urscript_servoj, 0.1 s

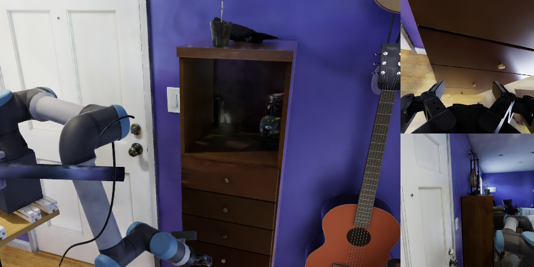R joints -272 1 67 -159 -48 -112, 680 277 -390, 3 67 -74, 93 25 26, 85. Camera 1214 -542 493, -51 79 -35, 84 54 0
servoj([-4.7462, 0.0222, 1.1753, -2.7689, -0.8381, -1.9571])
rq_move(0)

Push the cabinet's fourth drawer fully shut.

servoj([-4.7708, -0.0001, 1.1947, -2.7523, -0.8353, -1.9878])
